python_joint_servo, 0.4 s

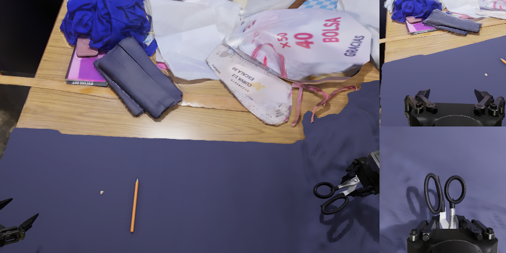R joints 97 36 -138 93 38 14 -80, 418 -384 125, -6 12 -99, 90 43 0, 31. L joints 135 -50 -112 -122 -51 35 50, 286 458 109, 74 -30 -60, -36 -93 2, 89. Camera 127 2 1003, 44 4 -90, 10 -99 0
right.servo_j([1.696, 0.622, -2.400, 1.615, 0.659, 0.248, -1.397])
right.gripper.move(0.031)
left.servo_j([2.357, -0.865, -1.955, -2.125, -0.893, 0.604, 0.870])
left.gripper.move(0.089)

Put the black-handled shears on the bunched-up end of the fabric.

right.servo_j([1.616, 0.612, -2.543, 1.309, 0.685, 0.503, -1.385])
right.gripper.move(0.000)
